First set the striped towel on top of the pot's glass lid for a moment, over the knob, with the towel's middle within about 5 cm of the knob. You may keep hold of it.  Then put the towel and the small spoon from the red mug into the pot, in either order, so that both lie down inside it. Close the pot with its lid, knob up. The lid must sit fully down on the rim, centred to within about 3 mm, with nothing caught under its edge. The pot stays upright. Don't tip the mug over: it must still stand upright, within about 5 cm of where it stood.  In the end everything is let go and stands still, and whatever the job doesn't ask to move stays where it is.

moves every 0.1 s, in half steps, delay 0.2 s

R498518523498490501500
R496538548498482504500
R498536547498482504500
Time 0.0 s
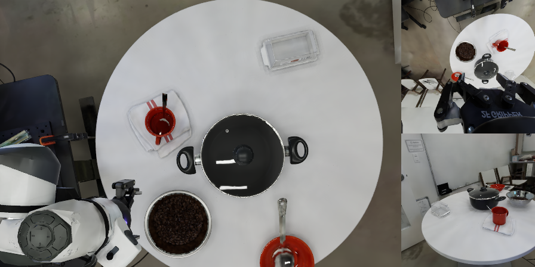C586 R466734226524597498501502600085e333648234

R500546558498476504491
R499550564498472504491
R499558572498468504493
R500546558498474501500
R500546561500474503495
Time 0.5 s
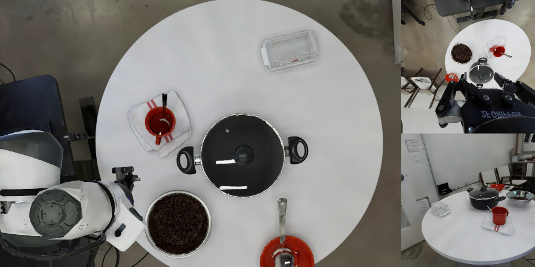C586 R465741235521598499489503599076e336647234

R499548564500472503495
R499556575500468503500
R500544561500474503500
R499548564501474504495
R499550567501472504495
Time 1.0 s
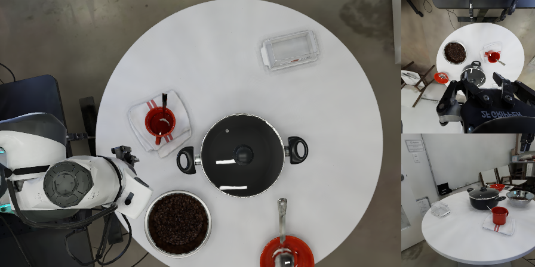C586 R464751247518598500471505596070e342646233

R500556577500468506500
R500546561501476504500
R499548564501474504495
R501550565501472504495
R499556575500468506500
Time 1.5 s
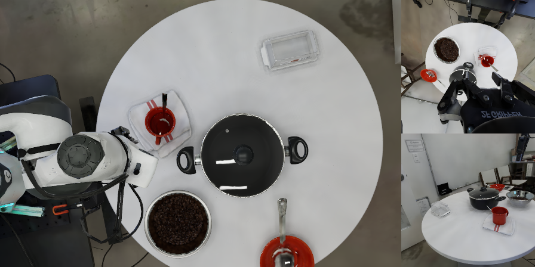C586 R463760258514599501457505590062e350644234

R500546561500476503500
R501548565501474504495
R502552567501472504495
R503556574500468506500
R505544561500476506500
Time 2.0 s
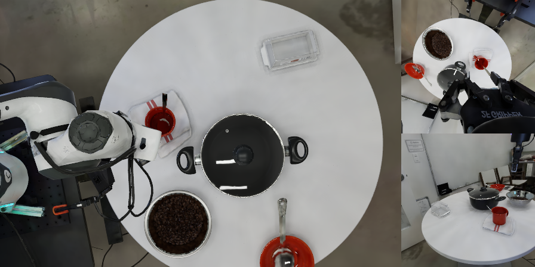C586 R462768268511599502444505583055e358644237

R508550562500474506494
R510558560500472506494
R511568565500466506500
R510554552500474506500
R511564546500474506495
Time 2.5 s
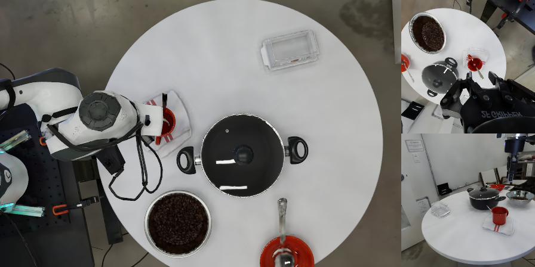C586 R461778278508600502431504572049e368644242

R512570542500472506495
R511578541501468507500
R510564536500474506500
R512560529501478504494
R512552524501480504494
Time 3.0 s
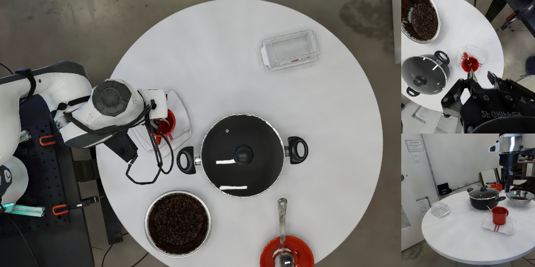C586 R460791284503600501419502559044e380647247

R512548516503482503500
R510542515501484502500
R512534514501486502500
R510528512501488502500
R510522512501490502500
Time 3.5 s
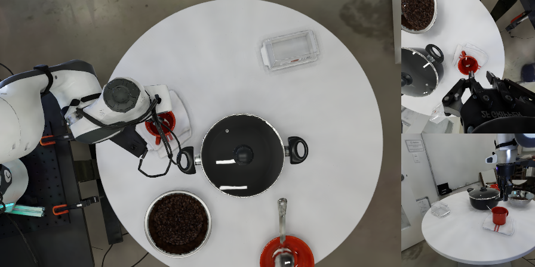C586 R460800286501600500414500551038e389650252

R512520511501490502500
R511520509501490502500
R511520509502490499500
R509514508502494499500
R509510508
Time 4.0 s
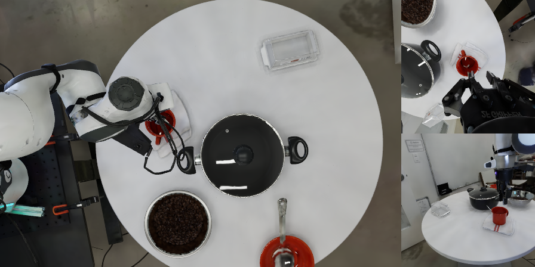C586 R461804287499600500411499546038e392652254

R508504506
R511500506
R511498506
R510498505
R507500505
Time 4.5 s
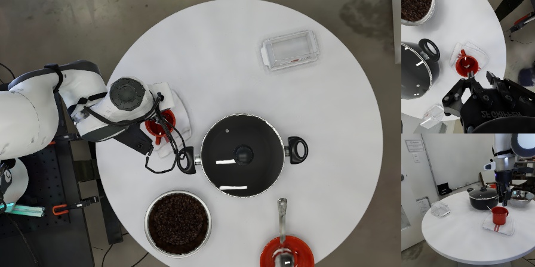C586 R461805287499600500411499546038e394653254

R504500502
hold
hold
hold
hold
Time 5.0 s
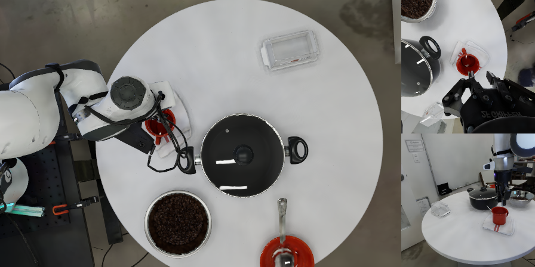C586 R462805288500600500411500545038e395653255

R500520500
R499540498
R497564500
R496576498
R496576498
R499568498
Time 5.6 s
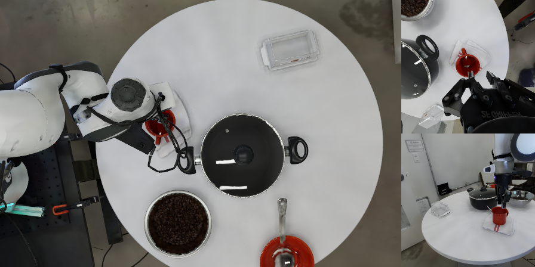C586 R461811288500600501411500545038e398655256

R503554500
R504542499
R504532499
R504524499
R503520497
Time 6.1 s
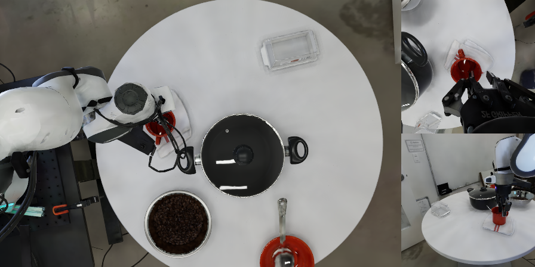C586 R461822288500600501411499545038e406661260

R503520497
R503520497
R502518496
R502512496
R502506496
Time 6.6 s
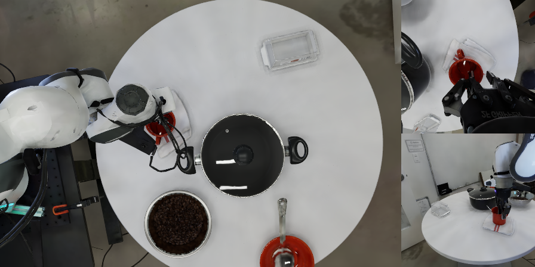C586 R461825288500600501411499545038e409664261

R502502496
R502500496
R502500496
R502500496
R502500496
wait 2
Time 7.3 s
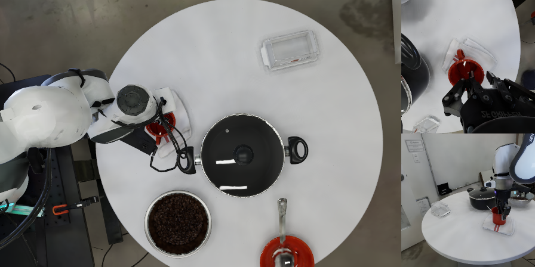C586 R461826288500600501411499545038e410665261

hold
hold
hold
R498500501500500500462
R498500501500500500462
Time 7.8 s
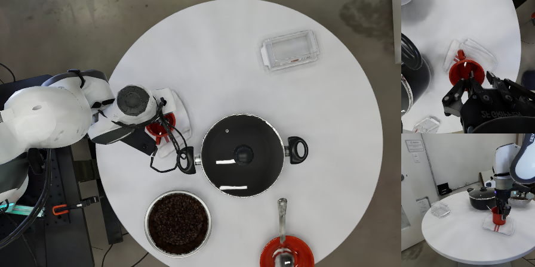C586 R461826287500600500411500545038e410665261

R498500501500500500465
R498500501500500500474
R498500501500500500483
R498500501500500500492
R498500501500498500495
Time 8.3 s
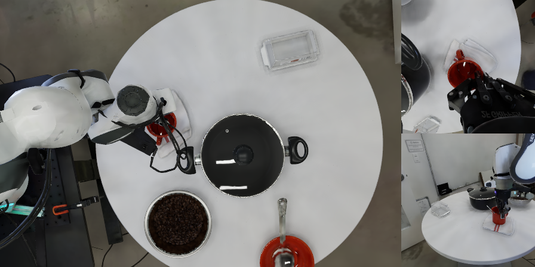C586 R461826287500600501411500545005e410665261

R498500501500498500495
R496500501500498500495
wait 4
R500484494
R502468487
R512466471
R516468457
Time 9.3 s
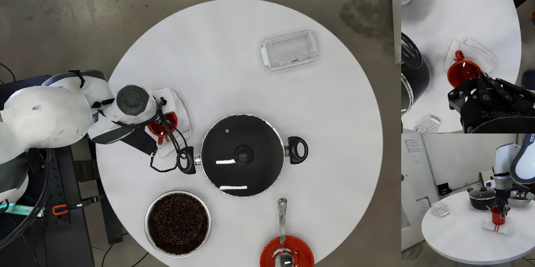C586 R462825288501600501411500545005e410664261

R518472445
R514476451
R510482457
R507488465
R506490471
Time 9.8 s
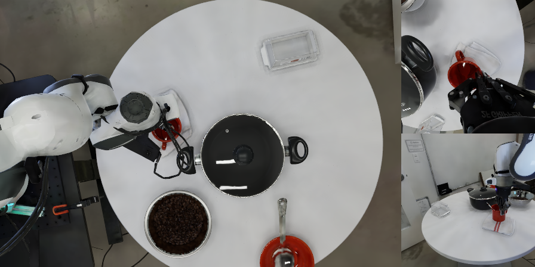C586 R465824282501600501411501545004e410664258

R506492474
R505498478
R504504480
R504510483
R504510486
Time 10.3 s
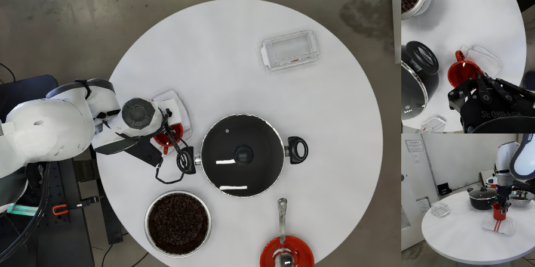C586 R465824280501600501411500545004e410664257

R507508486
R509504489
R509504489
R509502489
R509502489
R509502489
R509502489
R508502493
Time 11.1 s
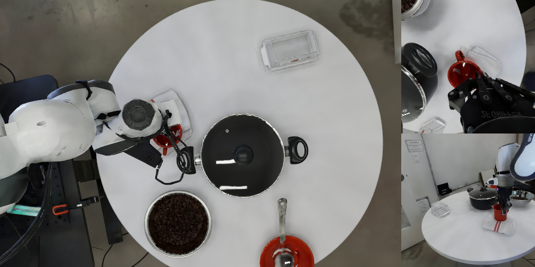C586 R465825279500600500410500544004e411664257

R505504496
hold
R498502504
R497502505
R498502504
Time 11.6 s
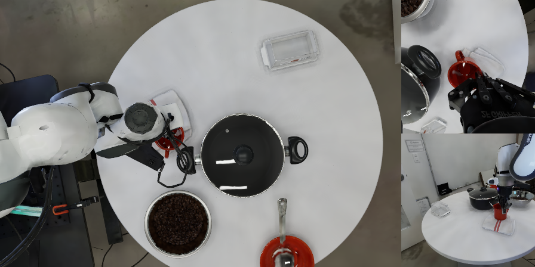C586 R466825277501600501410500545004e412665256

R498500504
R498500504
R498500504
R497500503
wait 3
R497500500500500503534
R497500500500500503534
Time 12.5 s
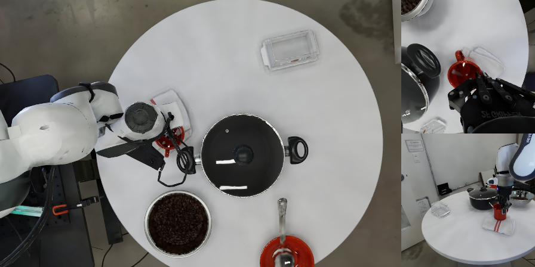C586 R466825278501600501410500544004e412665256

R497500500498500501532
R503496497500502500523
R507494496500502497515
R507492496500502497506
R505494496
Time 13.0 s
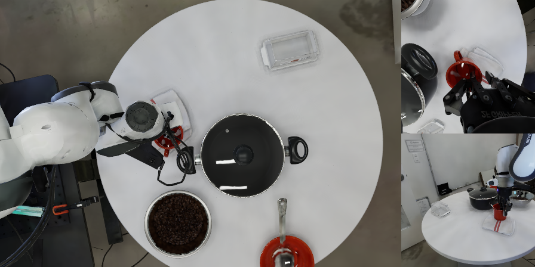C586 R466826278499600501410499544038e412665256

R503494497
R502494496
R500494497
R500494497
R500494500
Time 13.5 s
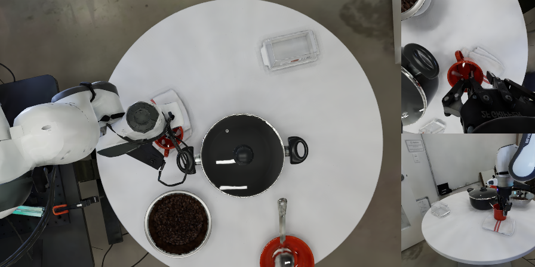C586 R466826278499600501410499544038e412665256

R498496501
R497466503
R495436504
R489416520500508500500
R477406538497518500500
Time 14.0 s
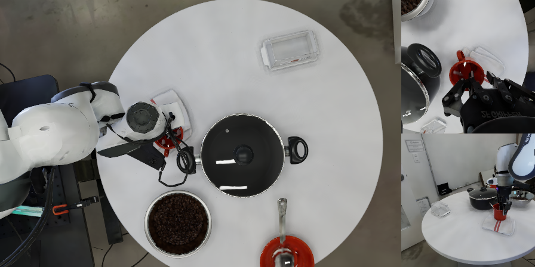C586 R468824278501600501410500545038e410663256

R467430563494532500508
R460458579494542500508
R458488589493546498511
R461508584492548499505
R473514558492536499500
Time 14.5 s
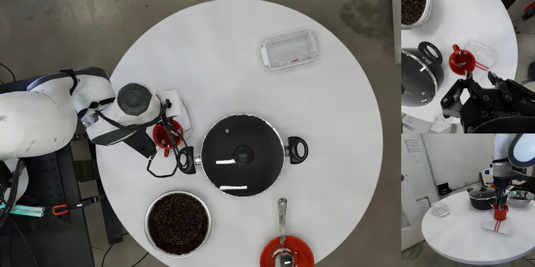C586 R465811290503600500421503561047e400657258

R484526546492536499504
R496534535492534499500
R500538531492532499500
R504546523492528499505
R507548515492522499505
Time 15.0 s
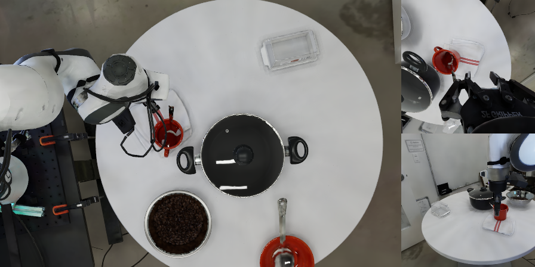C586 R460813300505600497439505579056e397658266

R508546506492518499500
R511544504493516498500
R511540504493514498500
R511538504496512498500
R511538506496512498500
